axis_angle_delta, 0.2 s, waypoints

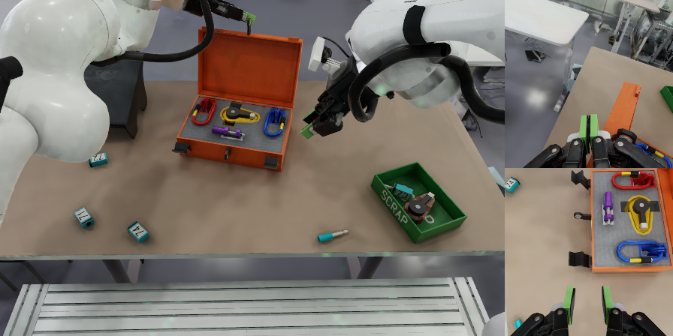R 461 -129 171, 13 56 -82, 97 -23 0, 31. L 777 -9 243, 11 -90 -42, -91 -26 31, 0. Camera -135 12 713, 66 -3 -75, -2 -100 2

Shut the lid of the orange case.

right position: 0.0 0.0 0.0; rotation: 0.68 0.51 -0.53 0.1; gripper: 3.1
left position: 0.2 -0.6 -0.1; rotation: -0.38 -0.23 0.90 0.3; gripper: 0.0
